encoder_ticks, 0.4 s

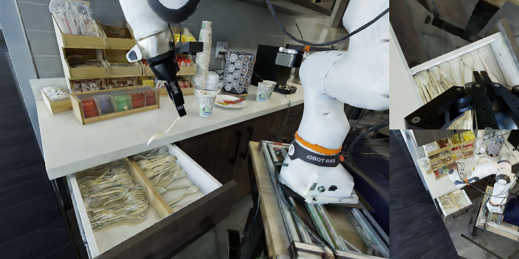R joints 17 -3 -14 -133 -6 108 -19, 397 1 150, -38 -11 -92, -41 91 6, 6. Camera 301 515 361, 9 -89 -46, -98 -15 9
2247,2017,1886,540,1983,3282,1827,6

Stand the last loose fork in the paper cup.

2195,2106,1834,747,1938,3019,1765,0
